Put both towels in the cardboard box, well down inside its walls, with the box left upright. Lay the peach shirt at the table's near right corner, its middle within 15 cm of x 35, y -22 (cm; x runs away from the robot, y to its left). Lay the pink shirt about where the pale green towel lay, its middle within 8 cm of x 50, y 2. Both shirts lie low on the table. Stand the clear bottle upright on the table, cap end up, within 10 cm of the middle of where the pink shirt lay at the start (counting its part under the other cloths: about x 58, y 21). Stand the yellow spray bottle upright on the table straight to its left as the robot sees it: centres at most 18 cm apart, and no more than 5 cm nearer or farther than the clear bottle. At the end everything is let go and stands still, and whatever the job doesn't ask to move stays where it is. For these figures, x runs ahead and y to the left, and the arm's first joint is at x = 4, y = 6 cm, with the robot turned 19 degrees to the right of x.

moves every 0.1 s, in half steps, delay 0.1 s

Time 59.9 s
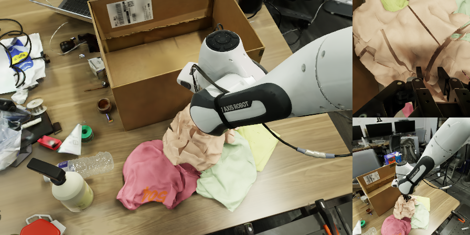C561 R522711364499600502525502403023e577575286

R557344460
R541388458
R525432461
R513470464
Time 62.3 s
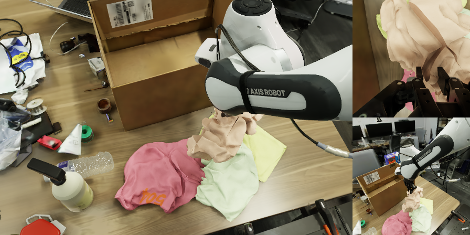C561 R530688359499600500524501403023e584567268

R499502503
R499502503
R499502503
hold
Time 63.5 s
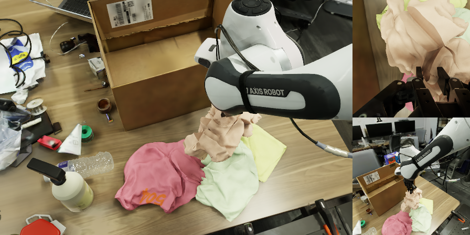C561 R530688359499600500524500403023e584567268

hold
hold
hold
hold
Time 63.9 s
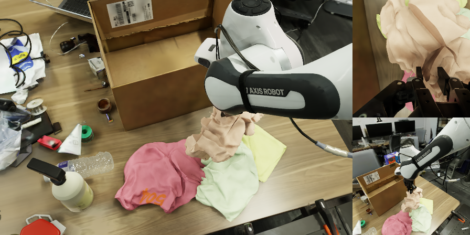C561 R530689359499600500524500403023e584567268

hold
hold
hold
hold
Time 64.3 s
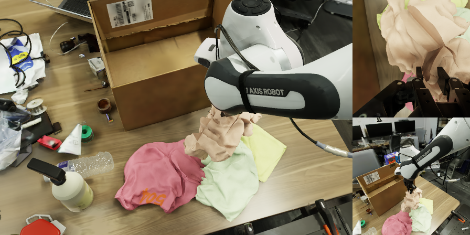C561 R530688359499600500524500403023e584567268

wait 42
R526498495
R553498490
R579496486
R596490480
R603486477
R604484473
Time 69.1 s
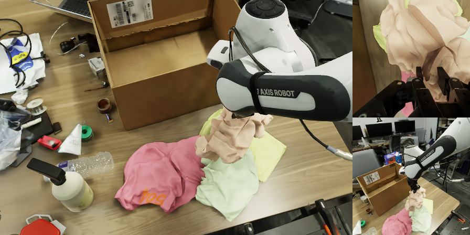C561 R539690359500600500523500403023e586566266

R600484470
R598484469
R596486470
R594486470
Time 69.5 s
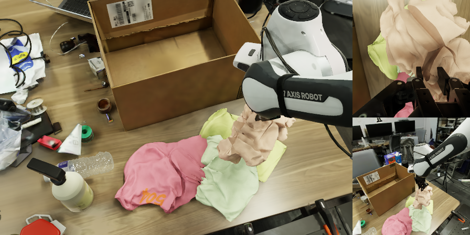C561 R554689356502600500523500403023e589565259

R594486470
R592486471501500506490
R592486471
R592486471
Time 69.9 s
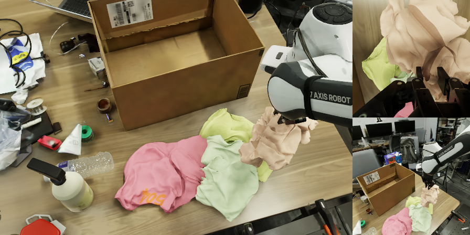C561 R568689353501600500523499403023e592564253

R592488471
R594488470
R594492470
R597496472
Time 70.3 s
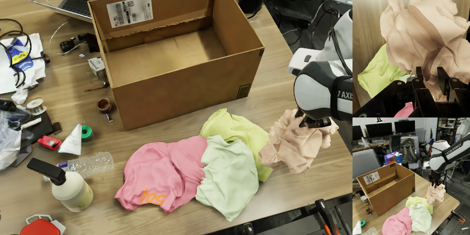C561 R582688350500600500522500402023e595564248

R595508472
R592518476502498499490
R584536477
R576548480
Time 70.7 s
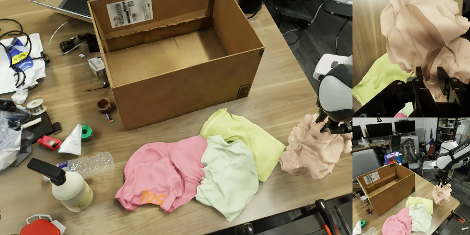C561 R595690347500600500521500402023e596564246

R563564484
R554578488
R543588493
R533594497
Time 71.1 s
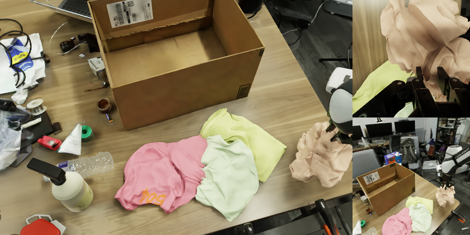C561 R603699345500600501521501402023e597564250

R528598499
R524600500
R522600501
R520600502
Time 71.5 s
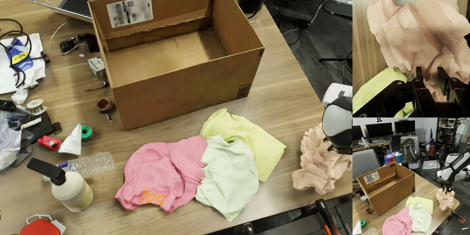C561 R606711344501600501522501402023e598565260

R516574502
R514568503
R513560505
R513558505
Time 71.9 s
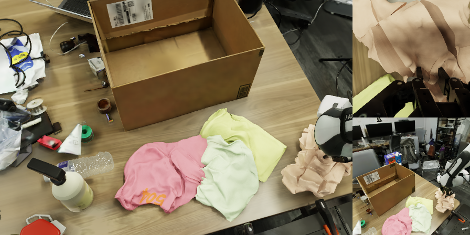C561 R608723343501600501522501403023e597568273

R511552506
R511550504
R510552502
R509546505
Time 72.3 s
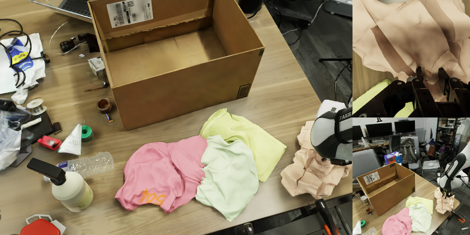C561 R608729343501600501522501403023e597570279

R508538508
R505536507
R503540503
R503544501
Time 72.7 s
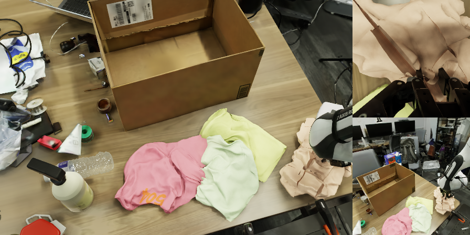C561 R610731344501600502522502402023e598572282

R500542500
R497538499494498502531
R497532497494498502531
R497524499495500504531
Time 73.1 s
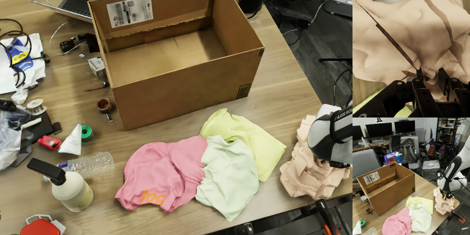C561 R610734344501600502522502403023e598573285

R500516504497500503523
R501510506499500503514
R502506506499500503505
R503504503
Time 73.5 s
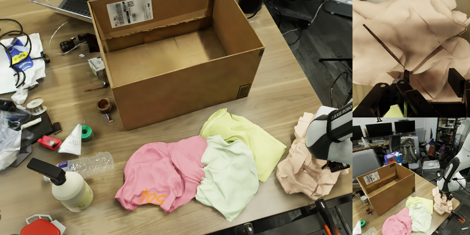C561 R609736343500600500523500403054e598574288

hold
hold
hold
hold
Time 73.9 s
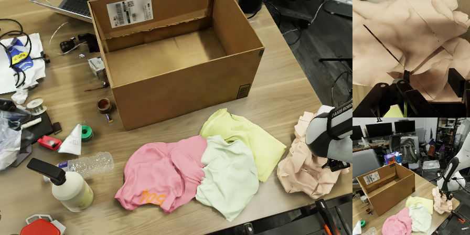C561 R610737344500600500523500403054e598575289

hold
hold
hold
hold
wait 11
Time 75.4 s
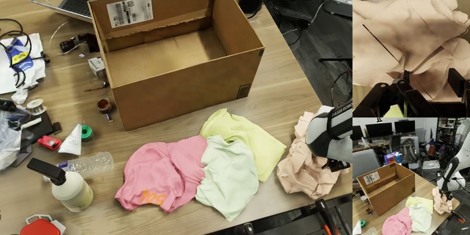C561 R610737344500600500523500403054e598575289

hold
hold
hold
R492472501500506500500
R481444502503512501500
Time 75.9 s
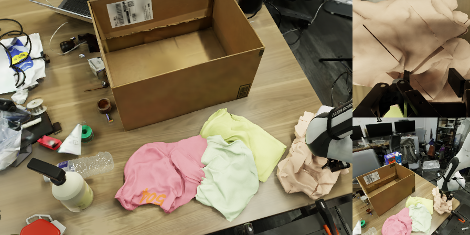C561 R610737344499600500522500403054e598574288

R461406501502526499500
R445374498504536498500
R427374492504544498500
R417386484506548498500
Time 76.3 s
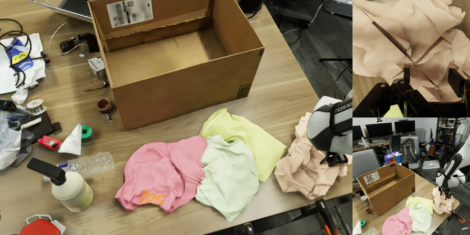C561 R605728345499600498510498400054e597570280

R414420478506552498500
R415450475504552498500
R414474478504552498500
R415486480503552497500
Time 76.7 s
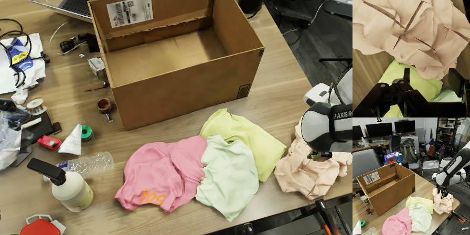C561 R594716344498600499487499401054e595566266

R415492484503554497500
R414492487503554497500
R415492489504554498500
R417492490504554498500
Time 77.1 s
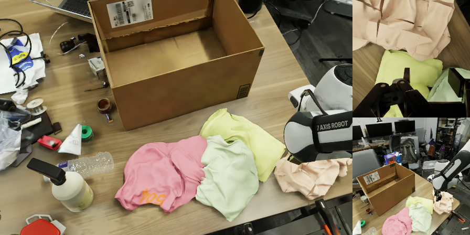C561 R582716341499600498461498408054e593565264

R417492490506554498500
R415492491506554498500
R413492494506554499500
R411492497506554499500
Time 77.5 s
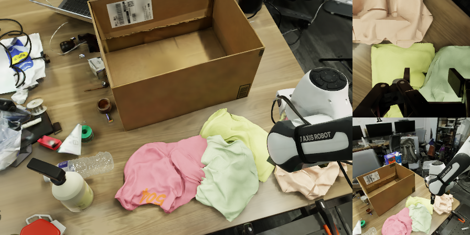C561 R569716338500600498435499424054e590565263

R410494499506556499500
R409494500504556500500
R407502501504554500500
R406510499504554500500
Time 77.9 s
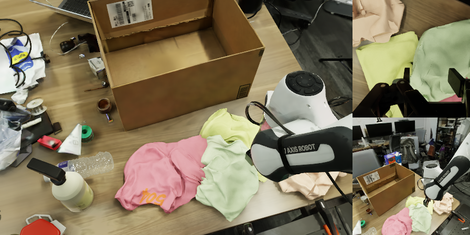C561 R557715336500600499417500444054e588565263

R410532499502552499500
R416548503502548499500
R439546509504534500500
R450554511504526500500
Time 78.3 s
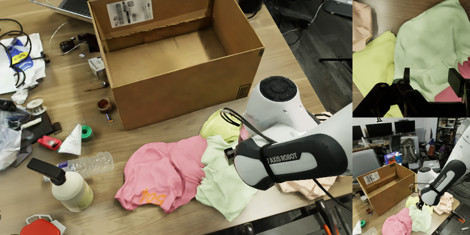C561 R545717334501600498406500467054e585567267

R459554511504520500500
R461552510504518500500
R465544511505514502500
R471538513505512502500
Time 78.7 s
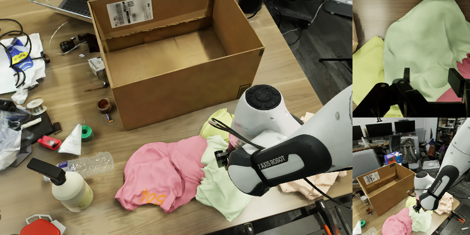C561 R541724334501600498403501478054e581569275

R475534513505510502500
R480530513505508502500
R479526511505506502500
R481526511504504500500
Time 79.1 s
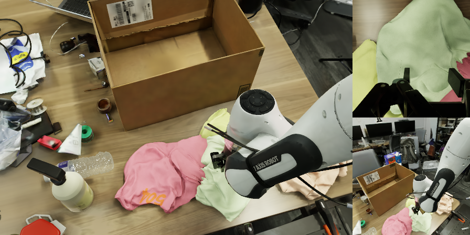C561 R539728334501600498402500483054e580571279

R481524511506504499500
R481524511507504501500
R481520511507504501500
R484514509
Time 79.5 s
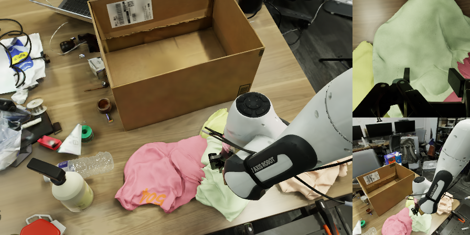C561 R538731334501600498401501486054e578573282

R487508510
R487506510
R487504510
R487504510
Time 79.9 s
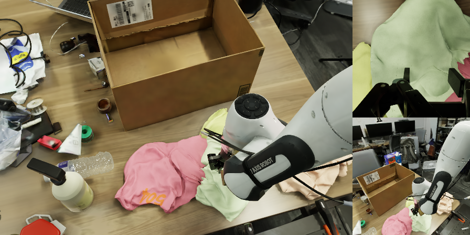C561 R538732334501600498401501487054e577573283

R490504507
R493504503
R496502502
hold
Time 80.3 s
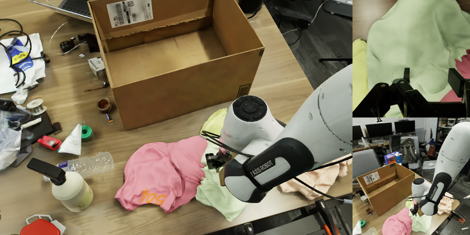C561 R536732335501600500401501486054e576574283

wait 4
R501504502
R499510503
R500516504
R498520505
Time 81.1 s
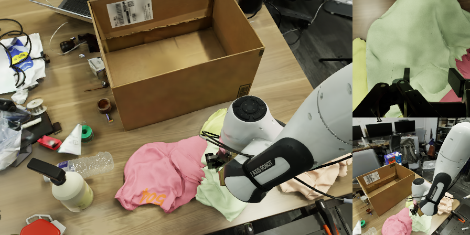C561 R536733335500600501401501486054e576574284

R496522506
R494522507
R495522504
R495522504
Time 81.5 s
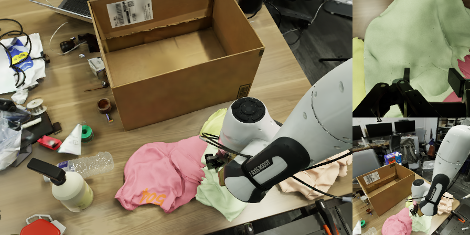C561 R536735336501600501401501486054e575576286

R496522502
R498522501
R498522501
R498520501
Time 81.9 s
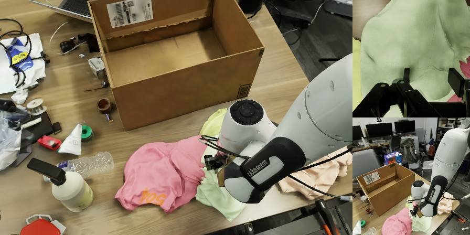C561 R536738336500600501401501486054e573578289

R498520501
R498522501
R498522501
R498524501
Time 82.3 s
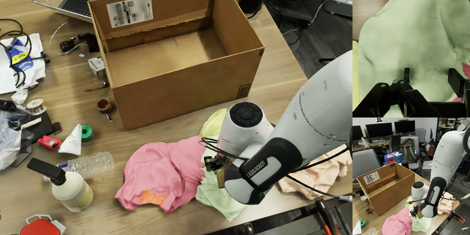C561 R536740336500600501401501486054e572579290

R499528498
R499530498
R501534497
R500500500500500500500
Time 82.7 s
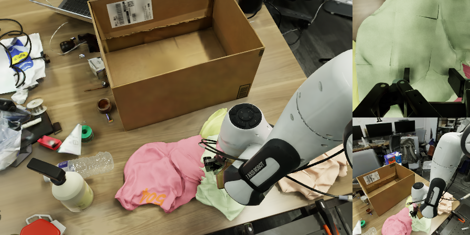C561 R535741337500600502401500486054e571580291

R500500500
hold
hold
R503508497500500500460
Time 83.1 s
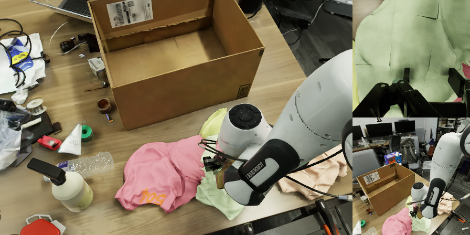C561 R535741337500600502401500486054e571580291

R506516493500500500460
R506516493500500500460
R506518489497500499460
R506494489497500499468
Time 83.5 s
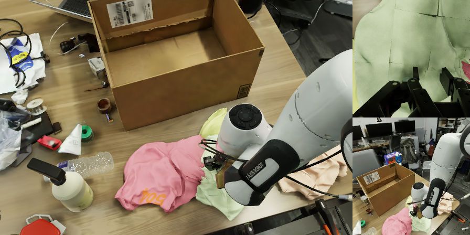C561 R535741337500600503401500486032e571580291

R505472487497500499478
R506428489497500499486
R508384488497500499486
R510346487497502499486
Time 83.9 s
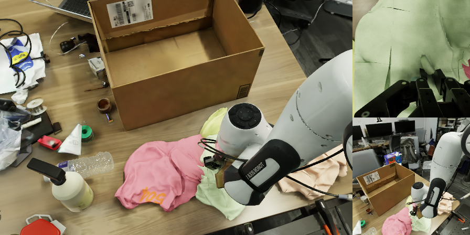C561 R534739338500600503401500486014e572578289

R515324485
R520318481
R522322475
R521328473
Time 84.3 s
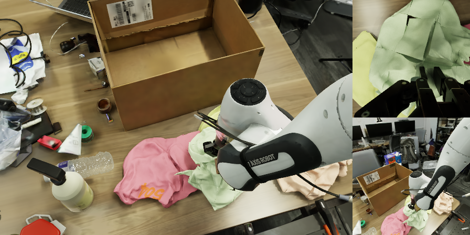C561 R533717339500600503401500488014e580569273

R520334472
R519382472
R513428475
R508468477496496502490
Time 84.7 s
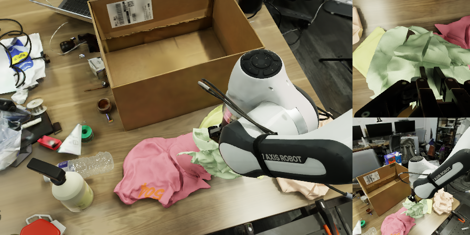C561 R535696339501600504401501488014e588564255

R506492478494496501490
R506500478492496501490
R504500479492496501490
R504498485
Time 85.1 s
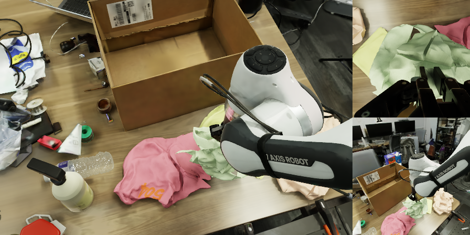C561 R535694337501600503401501487014e589564251

R505496491
R505494496
R504494498
R502496499
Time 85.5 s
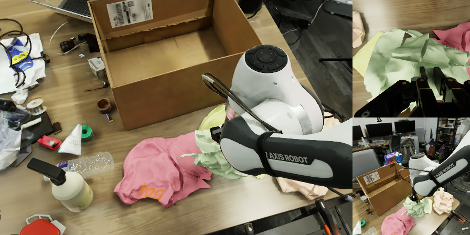C561 R535694336500600501401500486013e589564251

hold
hold
hold
hold
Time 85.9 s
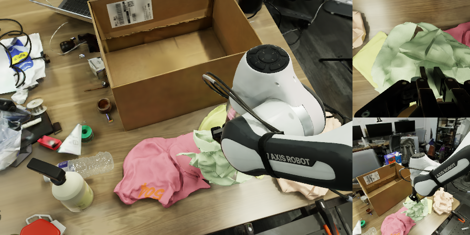C561 R536693336500600501401501486013e589564250

hold
hold
hold
hold
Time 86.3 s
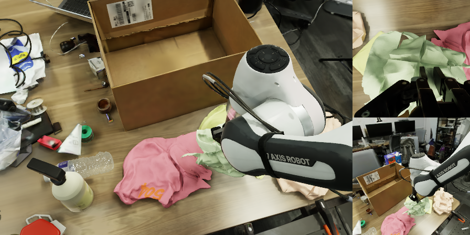C561 R536693336500600501401501486013e589564250

hold
hold
hold
hold
